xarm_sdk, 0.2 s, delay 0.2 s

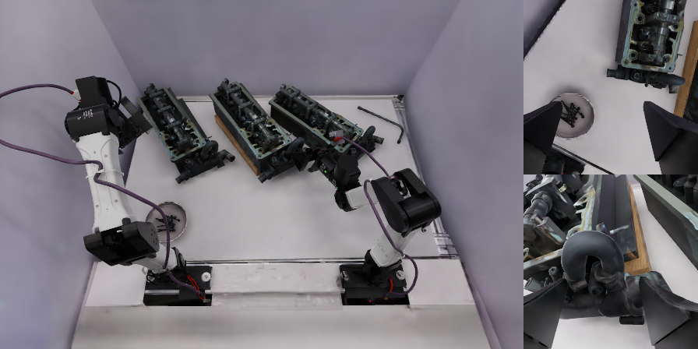R 392 -99 131, 83 56 -3, 49 -76 -43, 77. L 318 404 311, 55 26 -80, 63 -75 19, 86. Camera -169 40 963, 49 0 -87, -1 -100 -1
right.set_servo_cartesian([392.4, -98.8, 131.2, -94.3, -64.4, -52.1])
right.set_gripper_position(749)
left.set_servo_cartesian([317.5, 403.9, 310.6, 166.4, -35.0, 47.8])
left.set_gripper_position(843)

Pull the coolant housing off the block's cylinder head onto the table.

right.set_servo_cartesian([404.9, -89.9, 142.3, -91.3, -64.8, -55.0])
right.set_gripper_position(753)
left.set_servo_cartesian([317.5, 404.0, 310.8, 166.5, -35.1, 47.6])
